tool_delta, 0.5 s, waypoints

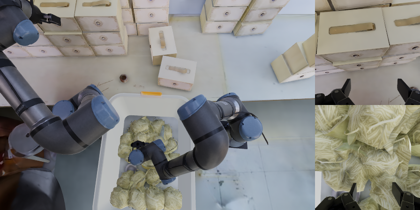R -97 1227 19, 0 100 0, 100 0 9, 70. L -491 676 620, 5 88 46, 99 0 -11, 87. Camera 1087, 1 95 31, 100 -1 0

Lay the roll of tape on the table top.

R449465497500500475499 L500500500500500500501
